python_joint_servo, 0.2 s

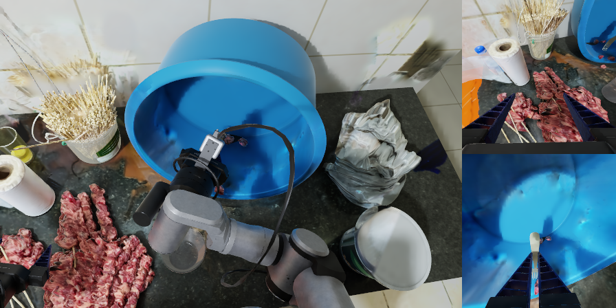R joints -58 -16 50 -94 15 105 -1, 532 -110 214, 80 -41 -44, -51 -85 -13, 12. L joints 25 36 27 -142 55 59 98, 343 331 196, 80 -19 -58, -25 -97 -2, 103. Camera 152 -9 959, 43 -17 -89, -15 -98 12
right.servo_j([-1.017, -0.282, 0.866, -1.646, 0.265, 1.827, -0.016])
right.gripper.move(0.012)
left.servo_j([0.434, 0.621, 0.479, -2.472, 0.966, 1.022, 1.703])
left.gripper.move(0.103)

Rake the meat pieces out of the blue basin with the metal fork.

right.servo_j([-1.024, -0.317, 0.923, -1.615, 0.293, 1.758, 0.029])
right.gripper.move(0.000)
